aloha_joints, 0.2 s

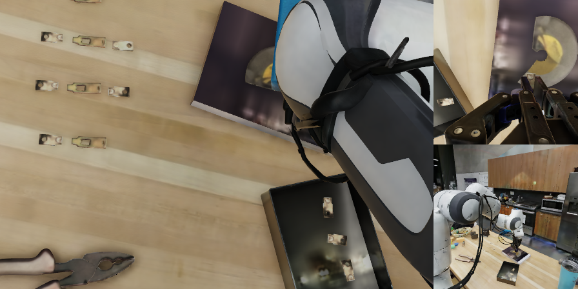R joints -23 5 13 -123 -2 129 93, 550 -104 73, 2 -2 -100, 98 -21 3, 11. Camera 297 206 695, 27 -27 -92, -7 -96 26
[-0.401, 0.084, 0.224, -2.140, -0.036, 2.258, 1.623, 0.13]

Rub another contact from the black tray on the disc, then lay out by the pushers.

[-0.385, 0.252, 0.224, -1.960, -0.068, 2.212, 1.795, 0.00]
